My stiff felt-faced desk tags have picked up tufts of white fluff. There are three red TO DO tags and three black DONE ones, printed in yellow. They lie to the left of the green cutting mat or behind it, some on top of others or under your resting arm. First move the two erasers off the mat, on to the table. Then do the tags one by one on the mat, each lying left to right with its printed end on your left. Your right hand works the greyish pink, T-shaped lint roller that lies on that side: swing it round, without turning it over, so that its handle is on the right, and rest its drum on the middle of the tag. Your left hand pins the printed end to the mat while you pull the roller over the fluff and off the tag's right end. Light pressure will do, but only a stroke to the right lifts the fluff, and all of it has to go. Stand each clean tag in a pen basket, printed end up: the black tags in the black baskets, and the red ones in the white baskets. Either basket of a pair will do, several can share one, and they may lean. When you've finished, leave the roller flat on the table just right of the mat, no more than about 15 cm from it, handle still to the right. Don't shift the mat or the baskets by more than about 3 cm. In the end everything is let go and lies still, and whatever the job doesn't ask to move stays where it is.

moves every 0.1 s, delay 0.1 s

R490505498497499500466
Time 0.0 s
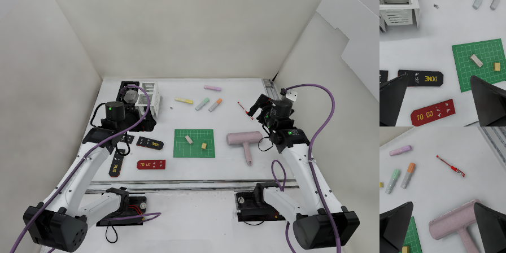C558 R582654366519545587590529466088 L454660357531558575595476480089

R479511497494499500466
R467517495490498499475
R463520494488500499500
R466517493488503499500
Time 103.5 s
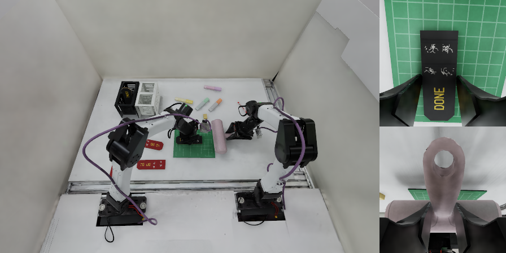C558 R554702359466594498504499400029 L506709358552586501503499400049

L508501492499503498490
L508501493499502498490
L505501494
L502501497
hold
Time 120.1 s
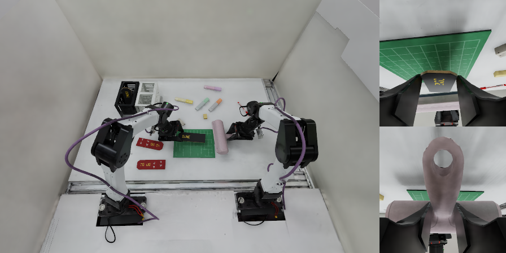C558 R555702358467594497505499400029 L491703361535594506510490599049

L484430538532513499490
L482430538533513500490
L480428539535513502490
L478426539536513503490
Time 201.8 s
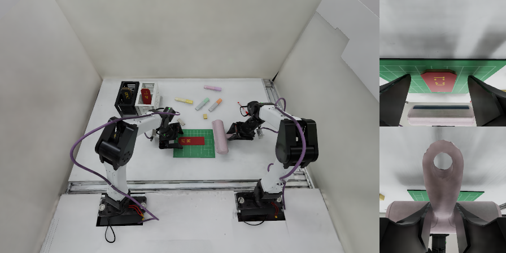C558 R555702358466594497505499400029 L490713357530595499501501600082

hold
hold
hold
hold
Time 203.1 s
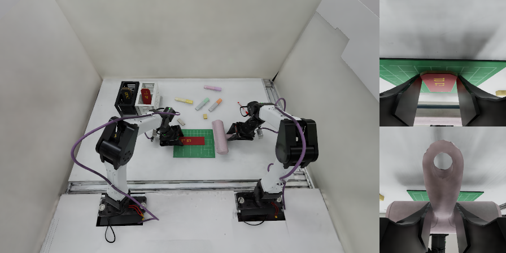C558 R555702358466594497505499400029 L491713357531595498500503600049

L501458519514507497490
L499447530523511495490
L499436535529514495490
L495429539533515496490
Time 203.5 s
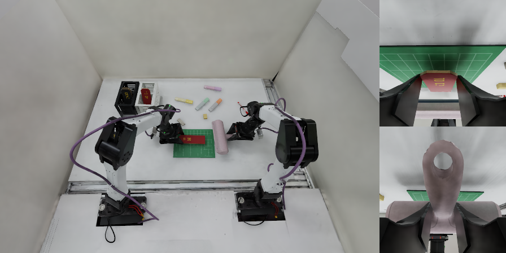C558 R555702358466594497505499400029 L491709358531595498503501600049

L492428542535515497490
L490430540535515498490
L488432538534515500490
L486432537535514501490
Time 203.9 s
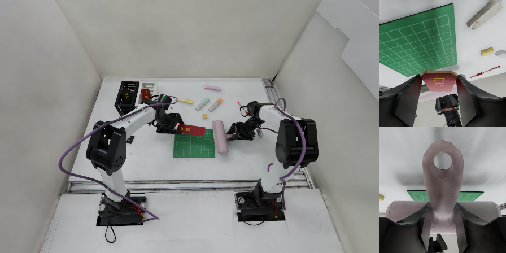C558 R555702358466594497505499400029 L490692367535592517517476596049

L486429537537514502490
L484427535538514504490
L483425535539514505490
L481424535539513507490
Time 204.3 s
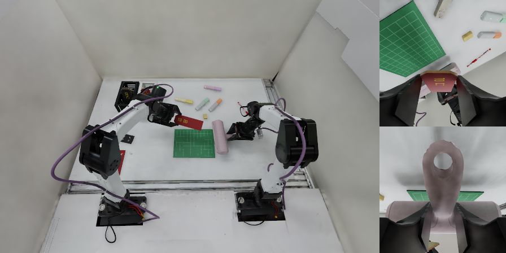C558 R555702358466594497505499400029 L487682372537588530528459587049

L479425534539513508490
L478426533539512510490
L476426532539512511490
L475426530539511512490
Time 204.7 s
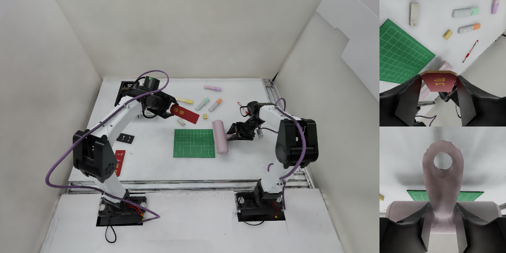C558 R555702358466594497505499400029 L483667380537580547543441568049

L473425529539510513490
L472425528539509515490
L471425528538509517490
L477436523532506513490
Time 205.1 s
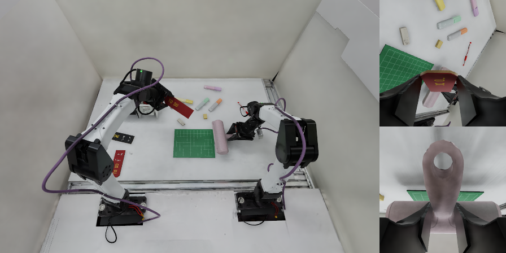C558 R555702358466594497505499400029 L478658385535573559555434551049

L475437523531505514490
L473439522531505515490
L468435524533505519490
L465432527535505521490
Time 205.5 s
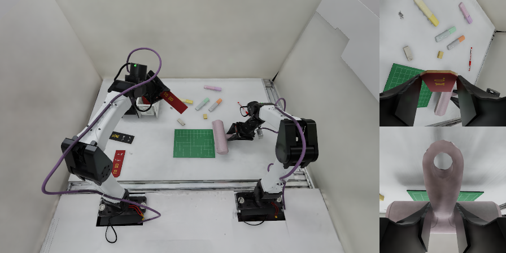C558 R555702358466594497505499400029 L473650389531567567567434535049

L464435527534505523490
L463437527533505524490
L463443529531505526490
L462449530529504528490
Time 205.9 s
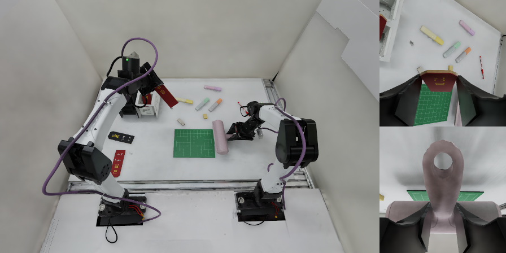C558 R555702358466594497505499400029 L464642395524559577582445516049

L462460534526504529490
L463472537523504530490
L463488540518503531490
L465494539515503529490
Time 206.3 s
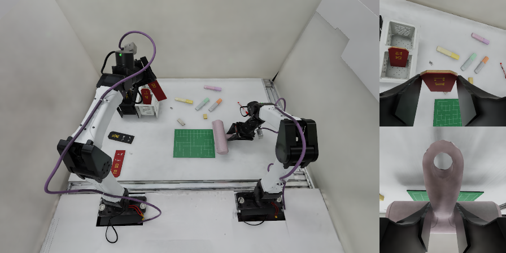C558 R555702358466594497505499400029 L456638401516553583594465504049

L471488532515502524490
L475484528514502519490
L478479524514501516490
L480480524513501513490
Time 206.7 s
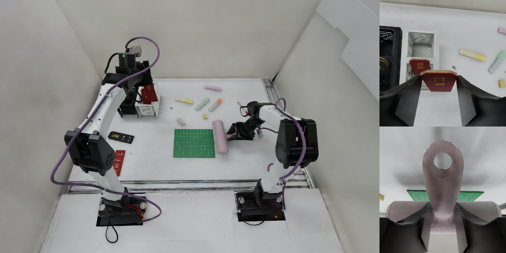C558 R555702358466594497505499400029 L451646407510556582599485498049

L482481523513500511490
L484478520513499508490
L486475518513499507490
L486475517513499506490
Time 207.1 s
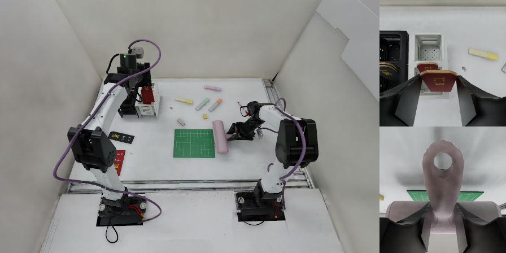C558 R555703358466594497505499400029 L448650410507558581600494496049

L486478518512499506490
L486480518511498506490
L486481518511498506490
L487480517511498505490
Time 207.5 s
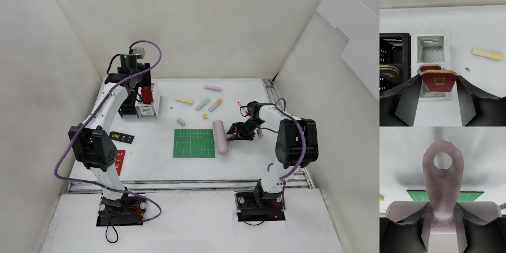C558 R555703358466594497505499400029 L448651411507558582600497494049

L487480516511498505490
L487480515510498504490
L487480514510497504490
L487480514510497504490
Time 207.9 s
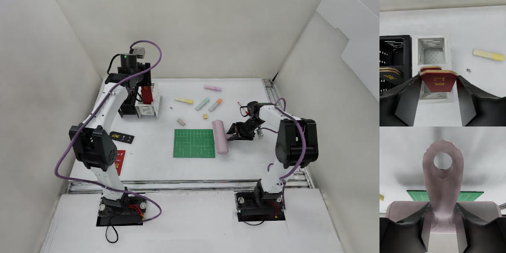C558 R555703358466594497505499400029 L448651411507557582600498493049

L487481513510497504490
L488481512509497503490
L492482510508498501490
L498483507507500500490
